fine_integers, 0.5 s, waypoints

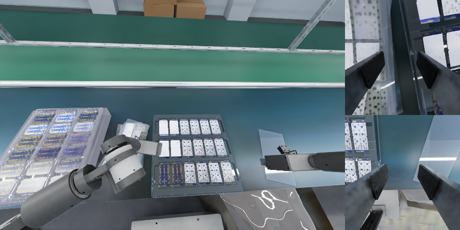R 397 -332 115, 25 -1 -97, -1 -100 0, 48. L 504 153 46, 34 -13 -93, -21 -98 6, 53. Camera 284 90 620, 55 -9 -83, -6 -100 7
39704,-33189,11467,31090,-217,4026,4827,50431,15347,4604,29810,-3025,5376,5250

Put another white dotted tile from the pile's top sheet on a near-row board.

39723,-33181,11473,31093,-235,4037,4855,47542,24949,5506,29351,-7207,5309,5248
